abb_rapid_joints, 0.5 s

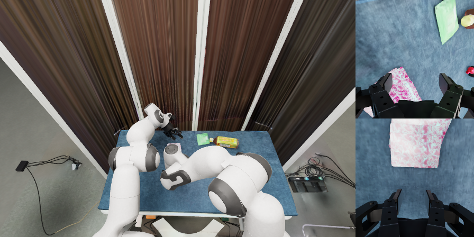R joints 29 22 11 -131 -5 151 -2, 393 94 58, -4 0 -100, 2 -100 0, 36. L joints 0 56 -4 -70 -35 109 -10, 690 79 69, -22 -59 -78, -28 -73 63, 70. Camera -62 28 1162, 65 4 -76, 4 -100 -2
T_ROB_R: MoveAbsJ [29.3,21.6,10.8,-131.4,-5.0,150.7,-2.4], vmax, fine, tool0;
T_ROB_R: g_MoveTo 35.6;
T_ROB_L: MoveAbsJ [0.0,56.2,-4.5,-70.3,-35.1,108.8,-10.2], vmax, fine, tool0;
T_ROB_L: g_MoveTo 70.0;

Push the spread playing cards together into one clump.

T_ROB_R: MoveAbsJ [29.4,22.9,10.4,-130.9,-5.4,151.6,-2.1], vmax, fine, tool0;
T_ROB_L: MoveAbsJ [-0.1,58.6,-4.3,-68.2,-35.0,109.0,-10.0], vmax, fine, tool0;
